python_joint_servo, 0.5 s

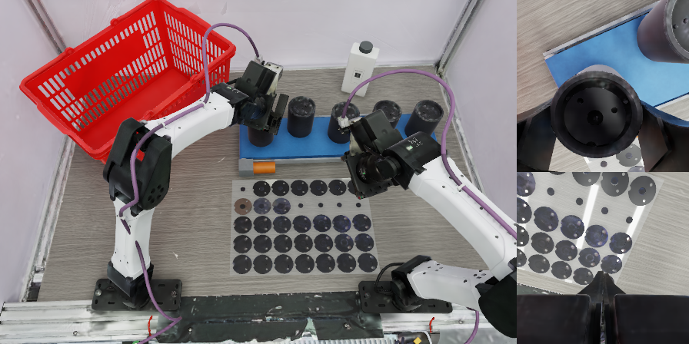R joints 30 65 59 -61 4 10, 197 -196 168, 38 14 -91, 34 -94 0, 0. L joints -36 117 94 -29 -10 -11, 427 24 116, 59 -23 -77, -37 -93 -1, 72. Camera -201 4 945, 50 3 -87, 1 -100 -2
right.servo_j([0.531, 1.136, 1.037, -1.059, 0.072, 0.172])
right.gripper.move(0.000)
left.servo_j([-0.620, 2.034, 1.634, -0.498, -0.169, -0.187])
left.gripper.move(0.072)

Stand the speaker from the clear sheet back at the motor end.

left.servo_j([-0.615, 2.031, 1.591, -0.485, -0.173, -0.200])
left.gripper.move(0.061)
